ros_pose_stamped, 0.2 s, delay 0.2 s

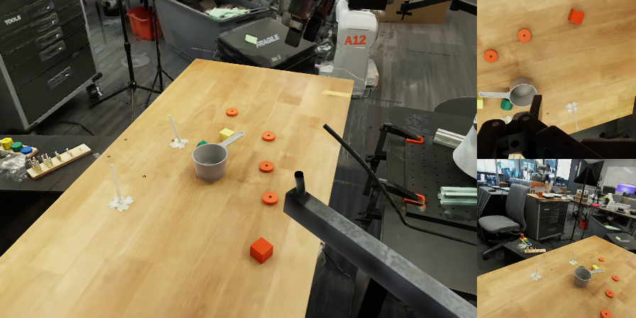R 400 200 389, 21 23 -95, 11 96 26, 88. Camera 280 808 639, 27 -73 -62, -94 -35 0
pose: {position: {x: 0.3997, y: 0.2001, z: 0.3892}, orientation: {x: 0.070, y: 0.985, z: 0.124, w: 0.100}}
gripper: {position: 0.0881}

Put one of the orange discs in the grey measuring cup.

pose: {position: {x: 0.4054, y: 0.1968, z: 0.3473}, orientation: {x: 0.071, y: 0.986, z: 0.116, w: 0.094}}
gripper: {position: 0.0555}
